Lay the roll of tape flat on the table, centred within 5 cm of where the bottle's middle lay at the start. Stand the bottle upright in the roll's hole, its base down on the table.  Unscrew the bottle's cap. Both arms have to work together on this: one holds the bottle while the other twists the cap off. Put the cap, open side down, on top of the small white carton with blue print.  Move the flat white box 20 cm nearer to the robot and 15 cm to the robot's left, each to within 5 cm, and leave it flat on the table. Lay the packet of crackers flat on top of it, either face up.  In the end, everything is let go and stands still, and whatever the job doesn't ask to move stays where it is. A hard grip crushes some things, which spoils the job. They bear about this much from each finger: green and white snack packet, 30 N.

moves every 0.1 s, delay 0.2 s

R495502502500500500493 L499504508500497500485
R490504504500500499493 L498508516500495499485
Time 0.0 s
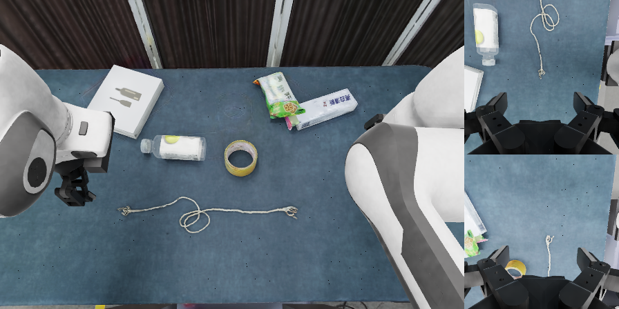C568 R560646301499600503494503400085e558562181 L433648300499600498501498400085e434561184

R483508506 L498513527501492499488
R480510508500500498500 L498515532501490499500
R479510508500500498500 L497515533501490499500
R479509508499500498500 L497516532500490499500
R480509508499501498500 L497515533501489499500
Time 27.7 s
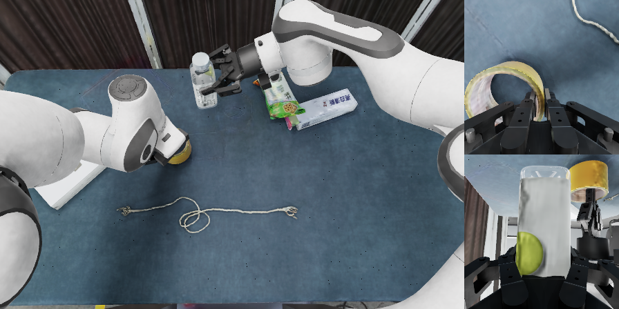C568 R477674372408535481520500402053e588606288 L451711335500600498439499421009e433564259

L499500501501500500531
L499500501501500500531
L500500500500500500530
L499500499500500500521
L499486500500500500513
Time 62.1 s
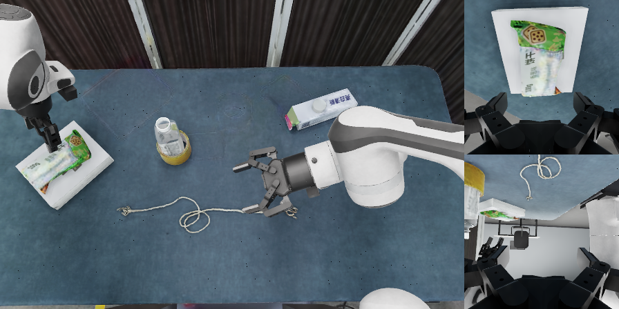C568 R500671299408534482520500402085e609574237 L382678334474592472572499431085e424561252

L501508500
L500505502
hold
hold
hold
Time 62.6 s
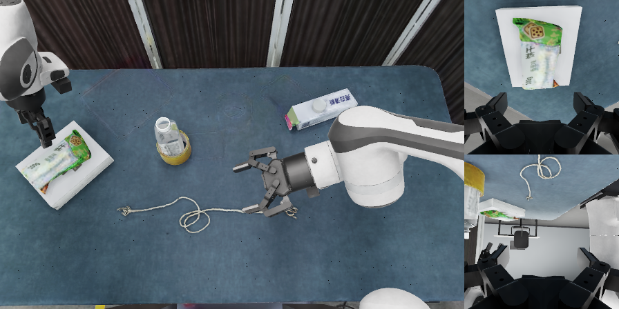C568 R500671299408534482520500402085e609574237 L382673334474592471572499431085e425559249

hold
hold
hold
hold
hold
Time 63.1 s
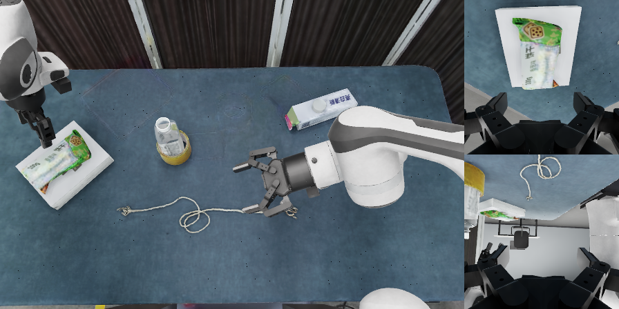C568 R500671299408534482520500402085e609574237 L383673333474592471572499431085e425559249

hold
hold
hold
hold
hold
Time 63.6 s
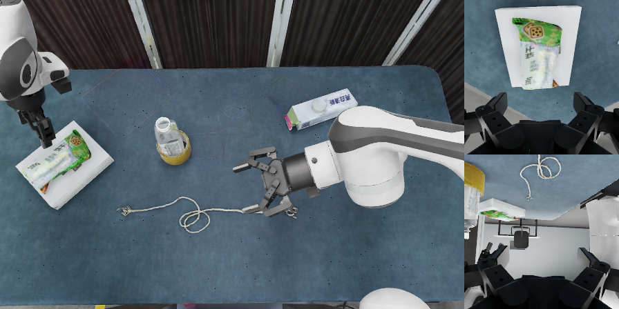C568 R500671299408534482520500402085e609574237 L383673333474592471572499431085e425559249

hold
hold
hold
hold
hold
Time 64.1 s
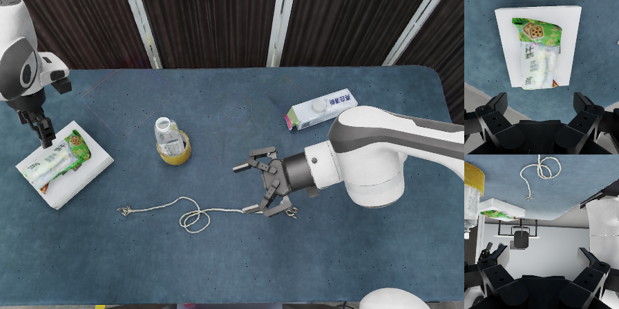C568 R500671299408534482520500402085e609574237 L383673333474592471572499431085e425559249

done
